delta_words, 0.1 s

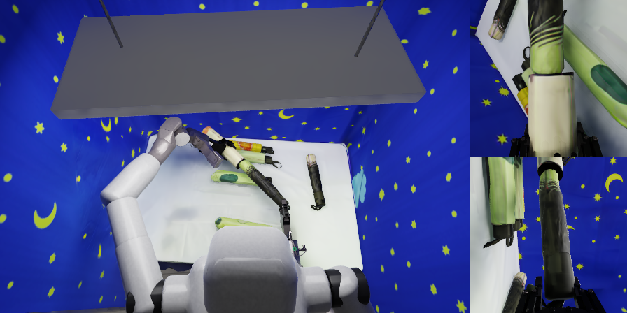R 182 1011 329, -5 -2 100, 1 -100 -2, 38. L -33 1010 564, 67 74 6, -60 59 -54, 56. Camera 1142, -1 88 47, 100 1 0

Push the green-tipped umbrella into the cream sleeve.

R right 7 down 2 near 8 tipaway 0 close 13 L left 1 down 1 away 1 tipaway 0 close 15
